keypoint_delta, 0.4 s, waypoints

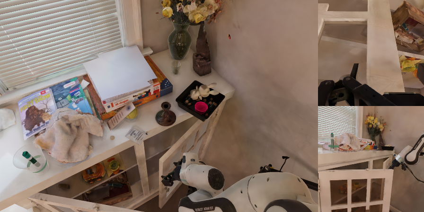R 54 983 375, -43 81 39, -68 0 -74, 88. Camera 1153, 1 78 62, 100 -1 0

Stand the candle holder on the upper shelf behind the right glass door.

R498471492522509495499500506
